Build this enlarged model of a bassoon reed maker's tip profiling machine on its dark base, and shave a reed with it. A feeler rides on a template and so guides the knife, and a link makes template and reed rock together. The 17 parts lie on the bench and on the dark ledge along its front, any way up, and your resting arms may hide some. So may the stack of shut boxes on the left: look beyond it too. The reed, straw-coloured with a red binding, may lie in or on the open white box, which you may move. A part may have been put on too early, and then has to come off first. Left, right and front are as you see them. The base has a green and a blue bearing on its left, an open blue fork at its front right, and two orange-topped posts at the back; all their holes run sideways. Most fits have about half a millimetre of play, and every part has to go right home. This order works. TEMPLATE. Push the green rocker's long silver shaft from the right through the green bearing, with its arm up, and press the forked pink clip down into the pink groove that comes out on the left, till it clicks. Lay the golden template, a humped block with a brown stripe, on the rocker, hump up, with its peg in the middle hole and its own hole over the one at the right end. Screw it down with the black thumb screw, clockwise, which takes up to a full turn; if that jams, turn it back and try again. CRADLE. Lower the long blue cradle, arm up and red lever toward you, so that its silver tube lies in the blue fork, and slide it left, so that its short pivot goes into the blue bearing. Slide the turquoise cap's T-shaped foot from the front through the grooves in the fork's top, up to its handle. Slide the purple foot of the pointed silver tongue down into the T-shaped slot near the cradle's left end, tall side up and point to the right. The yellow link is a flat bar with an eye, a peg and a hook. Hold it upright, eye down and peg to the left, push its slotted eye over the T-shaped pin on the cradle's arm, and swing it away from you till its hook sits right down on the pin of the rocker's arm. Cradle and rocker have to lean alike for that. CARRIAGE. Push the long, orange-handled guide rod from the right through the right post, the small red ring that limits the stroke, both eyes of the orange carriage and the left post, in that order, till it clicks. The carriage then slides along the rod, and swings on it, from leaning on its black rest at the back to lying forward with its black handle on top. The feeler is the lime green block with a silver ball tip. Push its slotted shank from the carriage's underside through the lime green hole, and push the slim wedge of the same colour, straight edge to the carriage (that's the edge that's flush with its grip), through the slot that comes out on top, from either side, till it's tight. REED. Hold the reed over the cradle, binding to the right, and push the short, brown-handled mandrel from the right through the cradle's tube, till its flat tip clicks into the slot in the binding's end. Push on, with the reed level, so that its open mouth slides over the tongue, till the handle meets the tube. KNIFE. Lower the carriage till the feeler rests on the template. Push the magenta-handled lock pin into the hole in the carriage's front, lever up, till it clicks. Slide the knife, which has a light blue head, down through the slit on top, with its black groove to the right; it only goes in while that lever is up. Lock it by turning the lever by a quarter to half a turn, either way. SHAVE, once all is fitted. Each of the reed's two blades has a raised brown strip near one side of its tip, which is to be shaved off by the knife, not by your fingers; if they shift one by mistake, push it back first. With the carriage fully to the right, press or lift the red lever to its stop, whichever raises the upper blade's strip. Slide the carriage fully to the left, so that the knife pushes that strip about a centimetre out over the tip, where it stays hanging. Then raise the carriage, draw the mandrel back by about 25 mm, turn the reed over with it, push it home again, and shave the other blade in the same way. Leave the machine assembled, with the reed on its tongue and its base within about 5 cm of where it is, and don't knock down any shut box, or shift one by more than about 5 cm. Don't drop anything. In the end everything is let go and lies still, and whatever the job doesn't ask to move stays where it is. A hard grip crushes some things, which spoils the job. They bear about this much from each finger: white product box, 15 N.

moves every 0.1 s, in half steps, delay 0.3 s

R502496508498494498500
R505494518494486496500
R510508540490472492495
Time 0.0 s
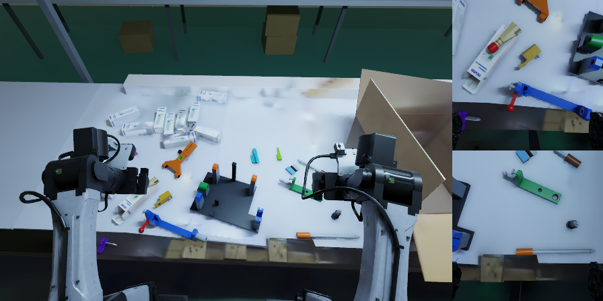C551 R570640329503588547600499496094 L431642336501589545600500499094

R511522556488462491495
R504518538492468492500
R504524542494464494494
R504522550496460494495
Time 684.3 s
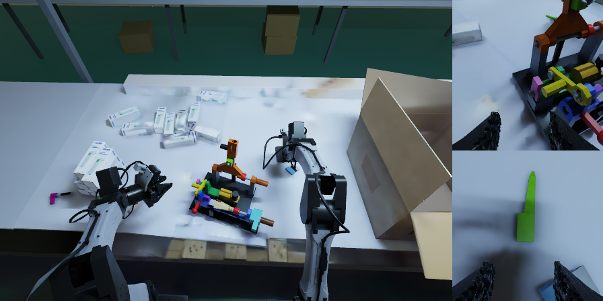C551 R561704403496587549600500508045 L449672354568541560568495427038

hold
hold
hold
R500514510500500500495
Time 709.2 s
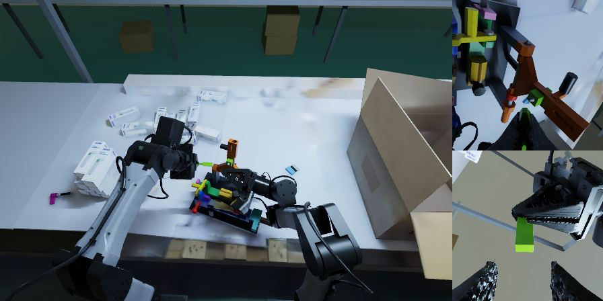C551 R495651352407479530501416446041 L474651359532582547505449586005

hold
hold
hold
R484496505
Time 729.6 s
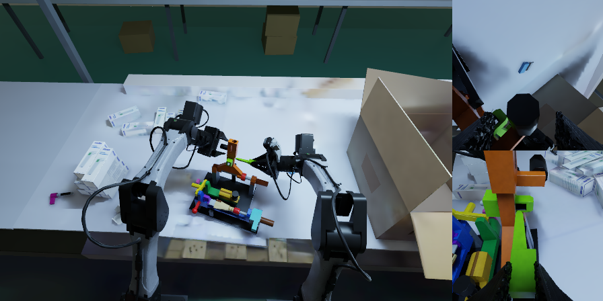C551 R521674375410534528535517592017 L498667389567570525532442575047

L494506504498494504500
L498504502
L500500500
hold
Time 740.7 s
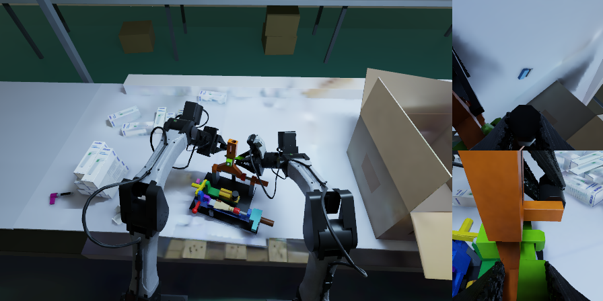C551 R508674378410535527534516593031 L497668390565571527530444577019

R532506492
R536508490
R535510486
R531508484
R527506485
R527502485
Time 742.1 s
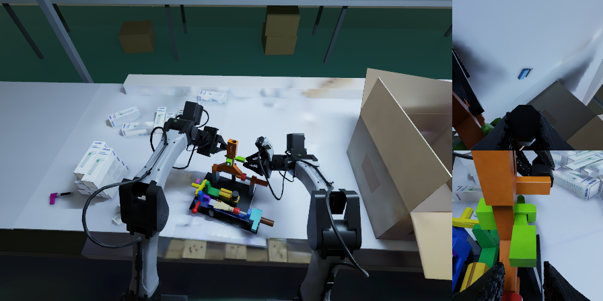C551 R515676377410534527534517592031 L497668390565571527530443577019

R506492494
R502488496
R500486498
R500488498
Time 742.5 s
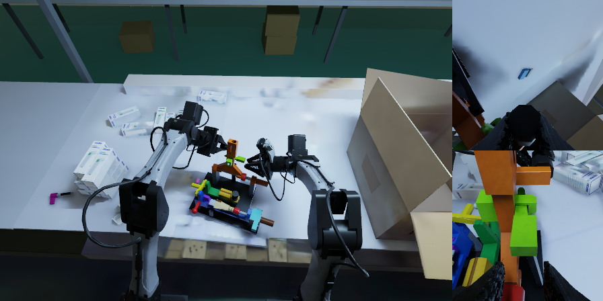C551 R516677376410535527535519592031 L497668390565571527530443577019

R500492500
hold
hold
R500502502500500500469
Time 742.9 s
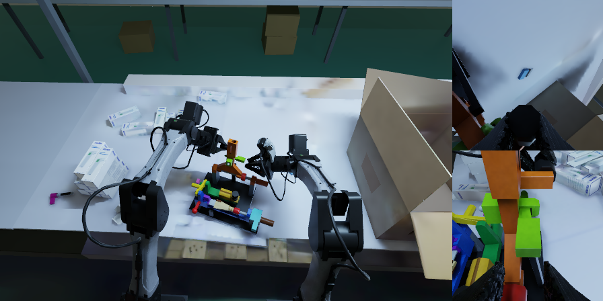C551 R517675375410535527535518592031 L497668390565571527530443577019

R500502502500500500469
R500502502500500500489
hold
hold
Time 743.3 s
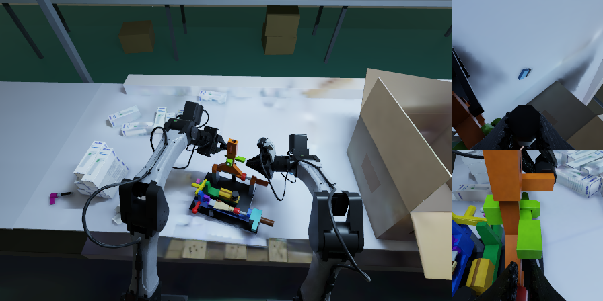C551 R517675375410535527535518592006 L497668390565571527530443577019

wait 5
R498502504
R494502504 L502498500
R492502506
R488502509
R489502511 L502498500
R489500511 L504498500500500498490
R487500511 L504498498
R484500509 L504498498
R482500507
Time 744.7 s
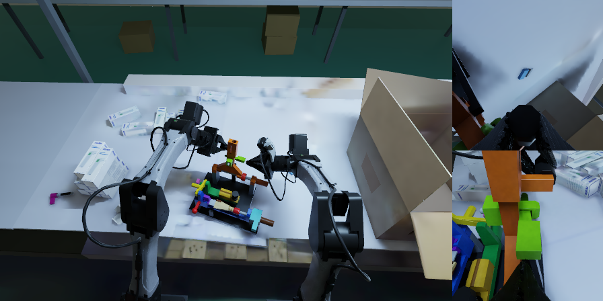C551 R517675376410535528535517592000 L497668390565571527530444577019

R482500505502498500500
R482500505 L504498498
R480500505 L504498498
R478498503502496500500 L504498496498502498490
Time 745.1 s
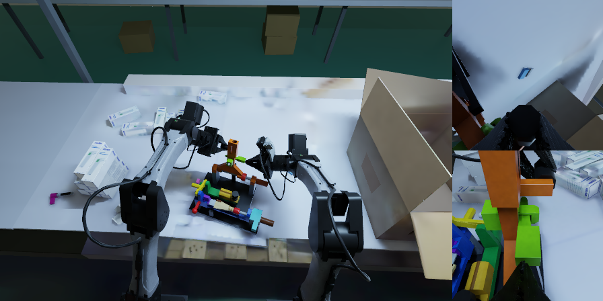C551 R516675376410534528535518592000 L497668390565571527530444577019

R476498503 L504498496
R476498503 L506498496
R478498503 L506498496
R478498503 L506496496
R476498503 L506498496
R478498503 L508496496
R480498503 L508496498
R480498503504496500500 L510496496
R482496501504494502500 L510496496500504496490
R484496501504494502500 L512496493500504494490
R484496501504494502500 L514496493500504494490
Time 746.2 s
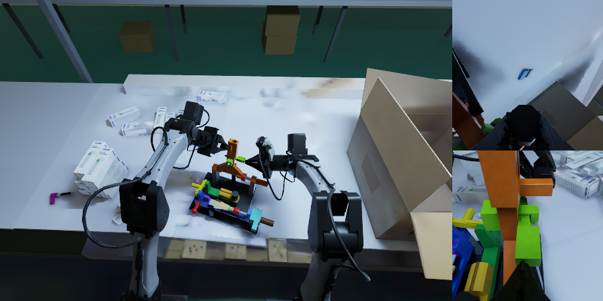C551 R516675376411535528536518592000 L497668390564572527530444577019

R484496501504494502500 L514496491498504494490
R484496501504494502500 L514498491498504494490
R484496501504494502500 L514498491498504494490
R484496501504494502500 L514498491498506494490
R486496501504494502500 L515498489498506494490
R486496501504494502500 L515496489498506494490
R484496501504494502500 L515496489498506494490
R486496501504494502500 L517496489498506494490
R486496501504494502500 L517496489498506494490
R486496501504494502500 L517496489498506494490
R484496501504494502500 L515496489498506494490
R484496501504494502500 L515496489498506494490
R484496501504494502500 L515496489498506494490
R486496501504494502500 L517496489498506494490
R486496501504494502500 L517496489498506494490
R484496501504494502500 L517496489498506494490
R484496501504494502500 L515496489498506494490
R486496501504494502500 L515496489498506494490
R486496501504494502500 L515496489498506494490
R484496501504494502500 L517496489498506494490
R484496501504494502500 L517496489498506494490
R492498500502496502500 L510498494498504496490
R500500500 L504498498500502498490
R508502498500498502500 L504498498
R514504495 L506498498
R533504488 L506498498
R553504481 L504498498
R571486479498500498514 L504498498
R585470480498502492506
R580480492501504478506 L496500502
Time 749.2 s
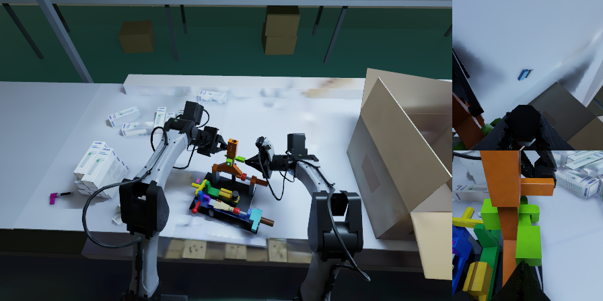C551 R516675376411535528535516592000 L497668390564572527530444577019

R572504498504504466500 L496498502
R560538499502504456511 L496500502
R560558503501506448508 L496500502
R562566507501506444510 L496500502
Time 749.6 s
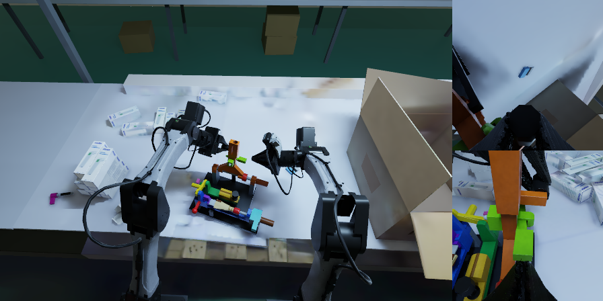C551 R522668376412538528533508594007 L498668389565571526530444577019

R563564509503504442507 L496500502
R565558511503502442510 L496500502
R567554511503502440507 L496500502
R572552508503502440510 L496500502
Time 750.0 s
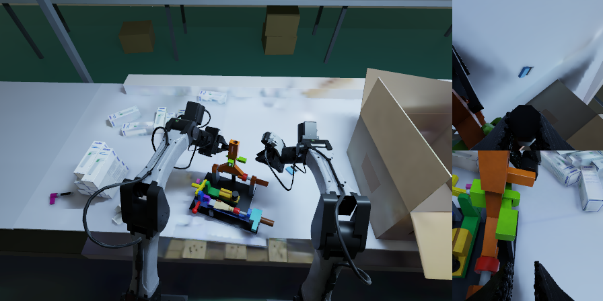C551 R526670379422553532533493594020 L498668389565571526530444577019

R574550506501502440507 L496500502
R578548504501500438510 L496500502
R580546504501500438507 L496500502
R584544502499498436510 L496500502
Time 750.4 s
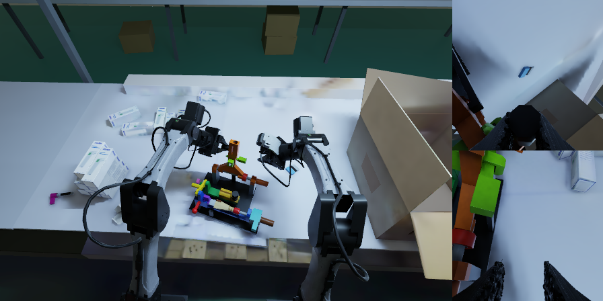C551 R530673382436569535527477593033 L498668389565571526530444577019

R586540502497498436506
R590538502495498436510
R592536498495498436507
R594536495493496434510
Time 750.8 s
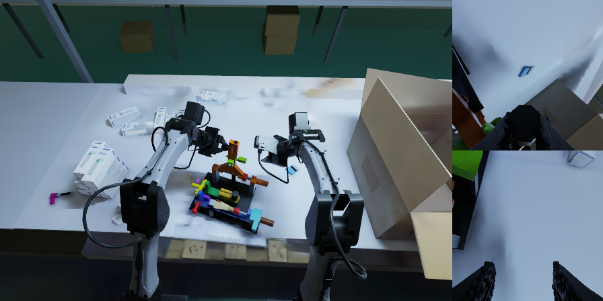C551 R534675385455580539516464592045 L498668389565571526530444577019

R594534495491496434507
R596534495489496434510
R596534493485496435507
R598536489481494433510
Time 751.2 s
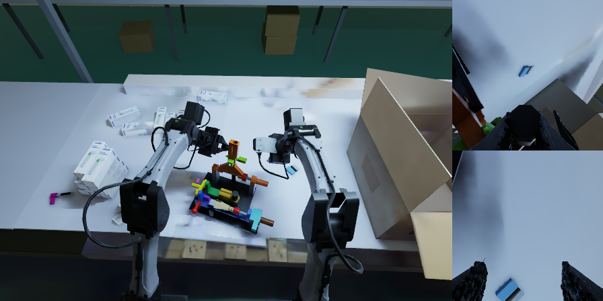C551 R540676388475588541501458591058 L498668389566571526530444577019

R598538489479494433507
R597548485475494433507
R597556483471492435500
R593572483465492438500
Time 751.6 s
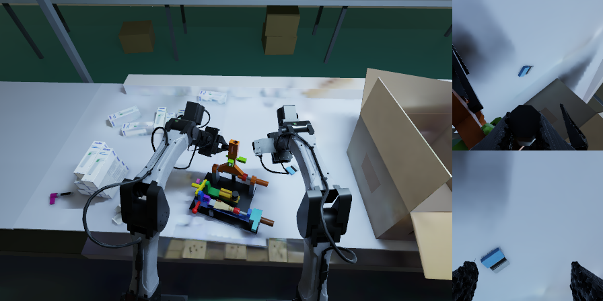C551 R545678391496591541484459590071 L498668389566571526530444577019

R591584482461492440500
R581566476466496452500
R579562472466496458500
R577548472470496461500
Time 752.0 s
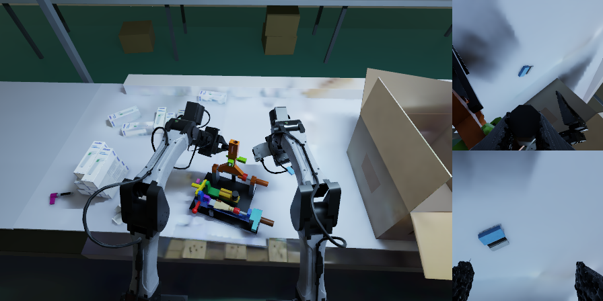C551 R550685394515592535468471590076 L498668389566571526530444577018

R577544476472498463500
R571538473474500467500
R569536473477502473500
R567532473479502477500
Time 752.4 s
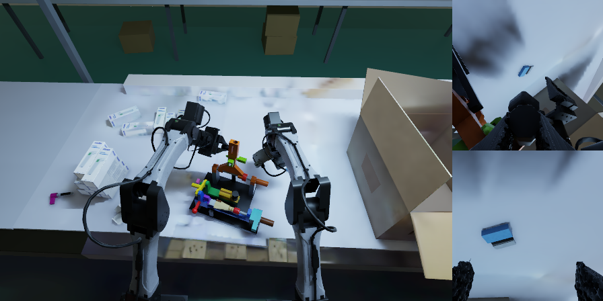C551 R553693395527592528460484590076 L498668389566571526530444577018

R567530473481504479500
R567534475481504481500
R569538475481506481500
R569542473481506481500
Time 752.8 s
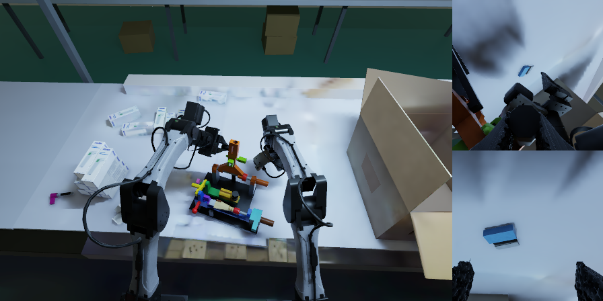C551 R554697395532591526457489590076 L498668389566571526530444577018

R571544475481506481500
R571540475481506483500
R569538473481506483500
R567534471481508483500
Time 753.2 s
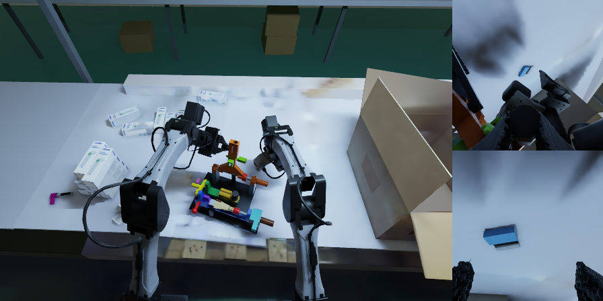C551 R555698395533591525456491589076 L498668389566571526530444577018

R565530471483508483500
R567530469483508485500
R567530469483508485500
R557524473483506487500
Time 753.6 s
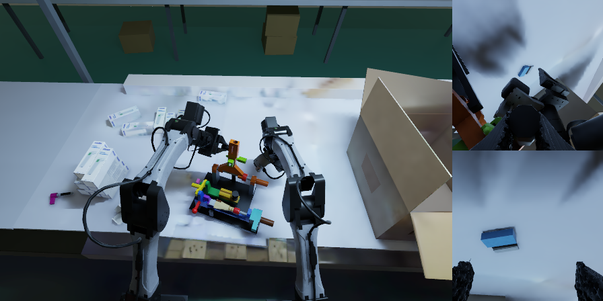C551 R555699395533591525455492589076 L498668389566571526530444577018

R543514482489506489500
R521506487494502494500
R504498490
R498498490
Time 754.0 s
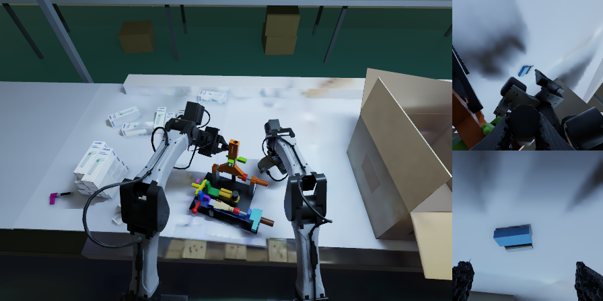C551 R561703393538590520457498590076 L498668389566571526530444577018

R496494492
R496494494
R496494496
R498492498
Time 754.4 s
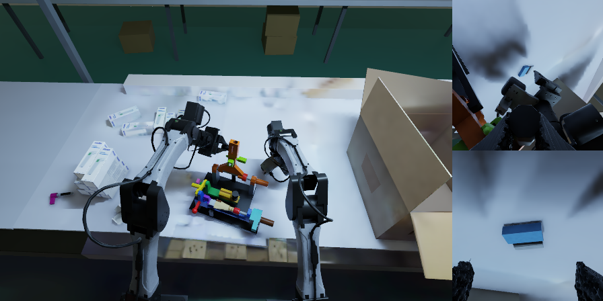C551 R564704392540590518458501591076 L498668389566571526530444577018

R498492500
R498490502
R498490502
R498490502
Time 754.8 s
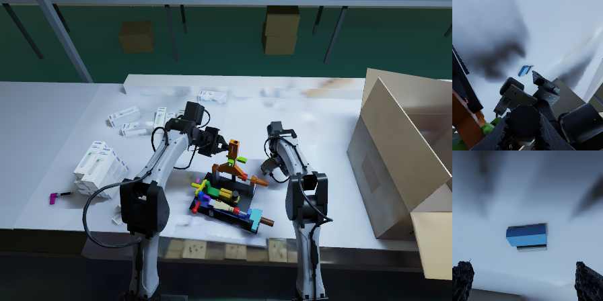C551 R564704392540590517458502591076 L498668389566571526530444577018

R498490502 L497492478
R498490502 L492482454
R498490502 L487480429
R498490502 L486484409
R498492502 L490494422
R498492502 L494510426
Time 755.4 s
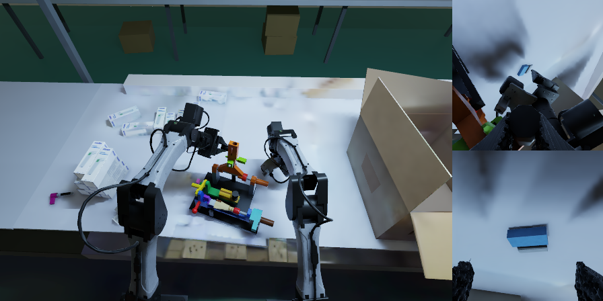C551 R564705391540590516458502591076 L497667387566570528530442576018

R498496502 L498520428
L503518442
L504528450
L502528462504502496490
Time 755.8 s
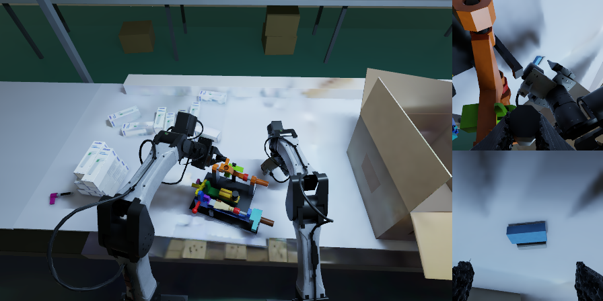C551 R564703392540590517458501591076 L493666373565571527530444577018

L507520474506500496490
L509514488512500493490
L512496503520500491490
L514486507523500489490
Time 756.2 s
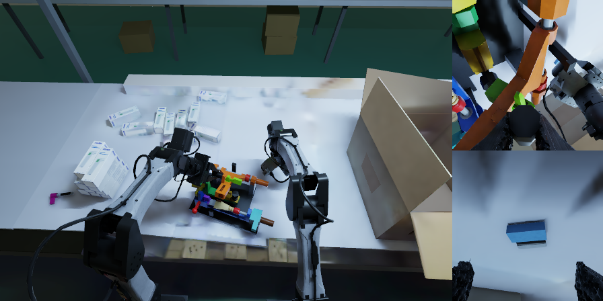C551 R564703392540590517458501591076 L490674360563575521532450581018

L517470513523500489490
L515472511521500489490
L512478509518502491490
L512482507514502491490
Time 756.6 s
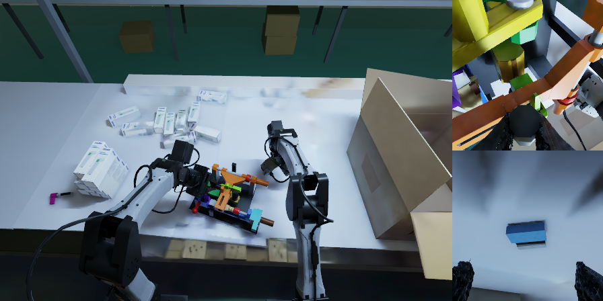C551 R564703392540590517458501591076 L488681356562576520532452581018

L512486503510502492490
L512492501510502494490
L512492501508502494490
L512498499506502494490
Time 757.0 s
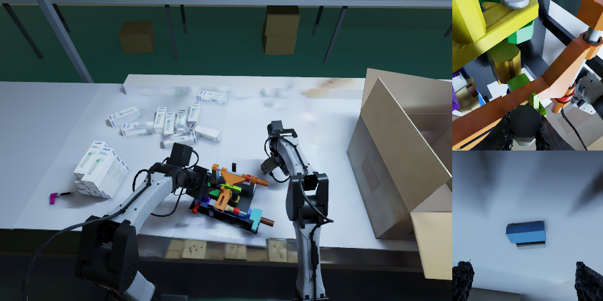C551 R564703392540590517458501591076 L488681356563574524531448579018

L512504497504502494490
L512504497
L512504497
L512504497
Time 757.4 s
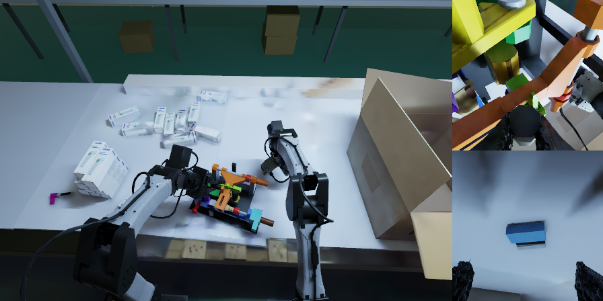C551 R564703392540590517458501591076 L488681356564572526531445577018

L512504495
L510504496
L510504496
L510504496
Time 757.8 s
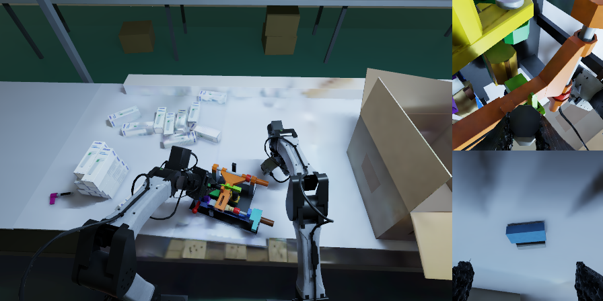C551 R564703392540590517458501591076 L488681356565571527530443577018

L510504498
L510504496
L512504495
L510504496
L510504498
L510504496
L510504496
L512496497
L514488497500502498490
L516490495
L518492491498504496490
L518496491
L515502489
L515502489
L515500489
L515500489
L515500489
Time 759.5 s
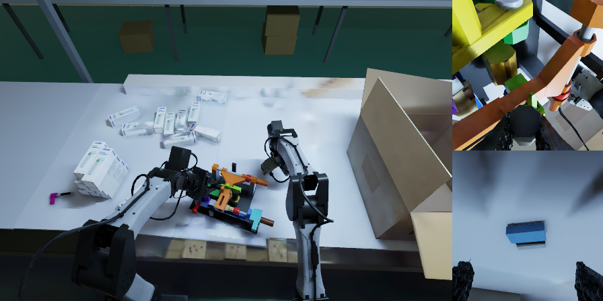C551 R564703392540590517458501591076 L488681356565571528530443576018

L515500489
L515500489
L515500489
L514500491
L510500494
L508500494
L508500494
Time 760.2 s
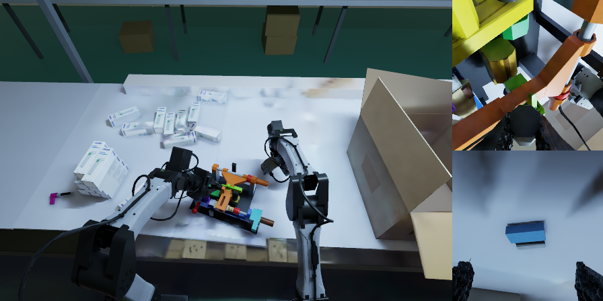C551 R564703392540590518458501591076 L489681355565571527530442576018

L508500494
L508500494
L508500494
L508500494
L508500494
L508500494
L508500494
L506500496498502498490
L504500498
L504500498500502500521
L504498498500502500521
L502500498500500498517
L491490512
L487486519502492498500
L485486519502492498500
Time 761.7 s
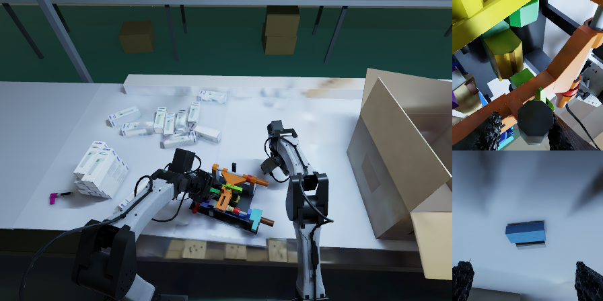C551 R564703392540590518458501591076 L492683353566571524533443575037

L477476513502494498500
L470466507502494498500
L462454500
L458440492
L466442492506498500500
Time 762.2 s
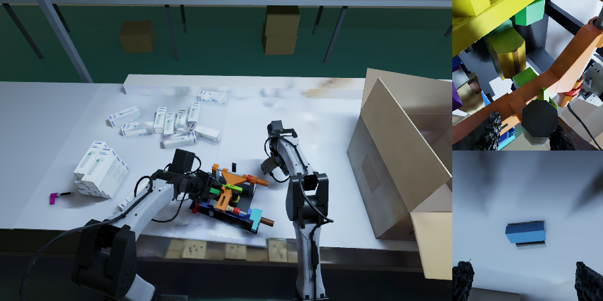C551 R564703392540590518458501591076 L491683353566571524533444576037

L478452493
L492464498
L498466504508500498500
L498464508508500498500
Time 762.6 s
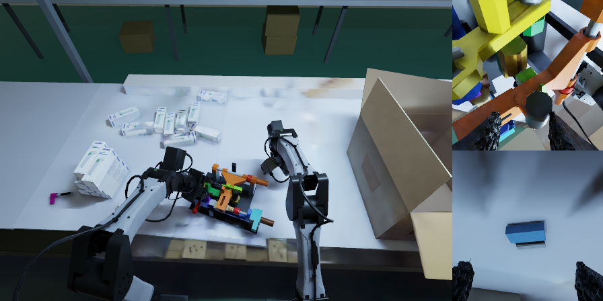C551 R564703392540590518458501591076 L485680352566571524531445578038

L498466510510500498500
L498474508508500498500
L498488504
hold
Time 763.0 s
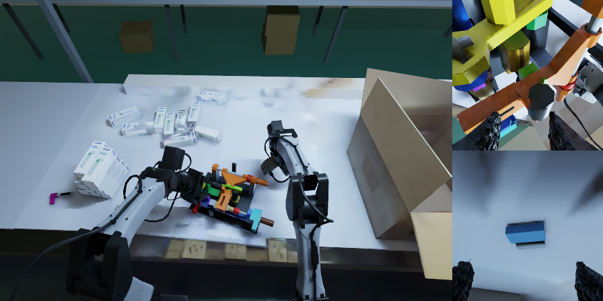C551 R564703392540590518458501591076 L485678351566571524531445577038

hold
hold
L488478499
L474454497
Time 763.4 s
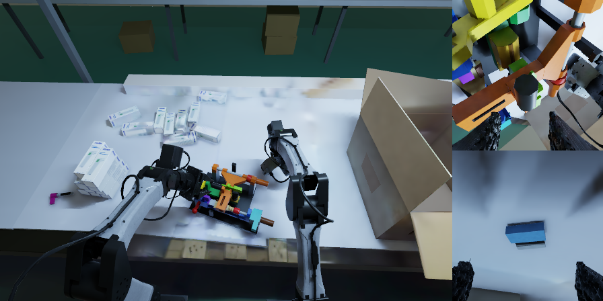C551 R564703392540590518458501591076 L485675352566570526531443576038

L453448514510500504500
L441454527516502507500
L436470533520504509500
L459488520512506507500
L457500526512506509500
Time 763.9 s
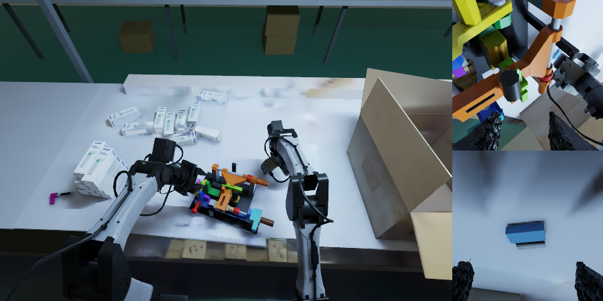C551 R564703392540590518458501591076 L479668355566569530530440574038

L452506532515508511500
L436504547519506511500
L452510538512504509500
L454514536513506511500
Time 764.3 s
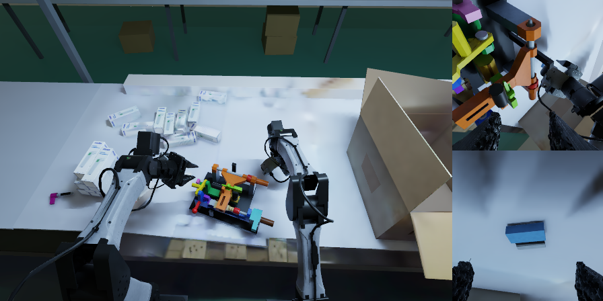C551 R564703392540590518458501591076 L471662359563568538533433566038

L448514539515506513500
L430510549519506515500
L446514539513504511500
L448514537513506511500
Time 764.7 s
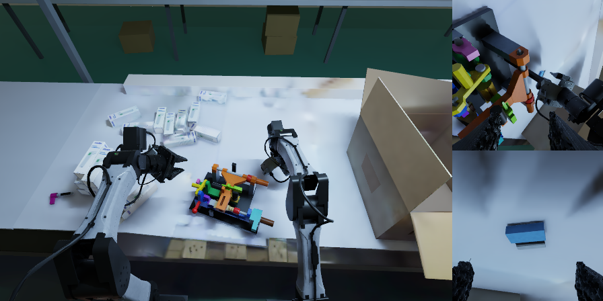C551 R564703392540590518458501591076 L461659365560567545536428559038

L444514535515506513500
L428512542519506515500
L444516535513504513500
L444516535513506513500
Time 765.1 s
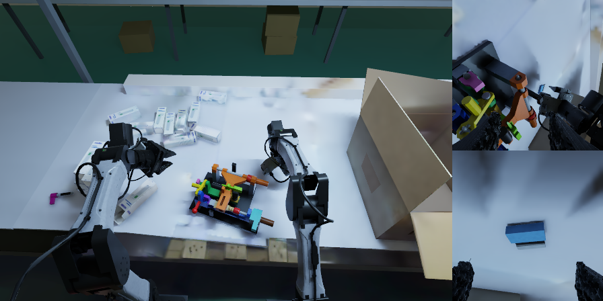C551 R564703392540590518458501591076 L451658371556565551541425551038

L440514535515506515500
L422514538517504517500
L437518531513504513500
L439518529513504515500
